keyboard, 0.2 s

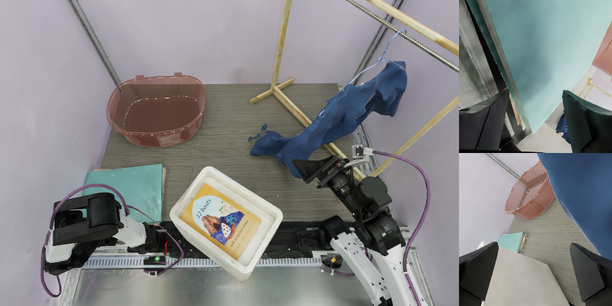R 205 653 336, -50 5 87, 62 72 31, 89. L -433 915 236, 1 65 76, -2 -76 65, 61. Camera 956, -2 87 49, 100 2 0

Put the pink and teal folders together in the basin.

L> f1 s1
